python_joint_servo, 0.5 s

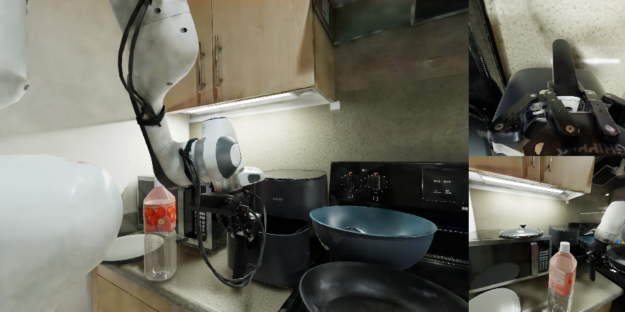R joints 41 -3 -41 -149 -18 163 23, 512 7 78, 30 -6 -95, 10 99 -3, 34. Camera -39 -291 316, 86 51 0, 51 -86 -1
arm.servo_j([0.707, -0.056, -0.710, -2.593, -0.316, 2.839, 0.398])
arm.gripper.move(0.034)

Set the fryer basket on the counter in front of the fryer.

arm.servo_j([0.585, -0.236, -0.633, -2.777, -0.579, 2.868, 0.592])
arm.gripper.move(0.000)
